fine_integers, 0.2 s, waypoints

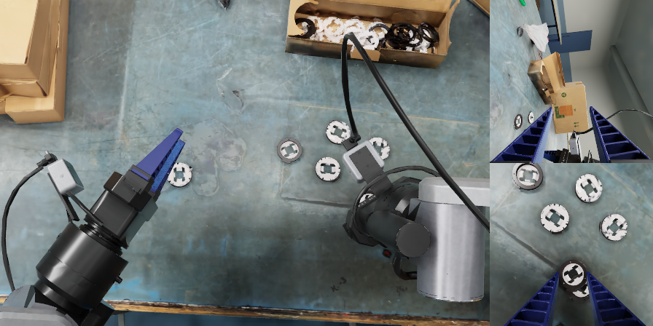R 355 -167 16, 37 14 -92, 56 -82 11, 39. L 390 115 163, 88 -48 4, -7 -5 100, 53. Camera 152 19 862, 29 1 -96, 5 -100 1
35518,-16720,1598,-29156,-9348,-6299,3948,38997,11498,16254,14120,7652,9022,5332

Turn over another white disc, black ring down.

35531,-16841,1489,-29199,-9233,-6300,0,39001,11495,16249,14116,7638,9022,5364
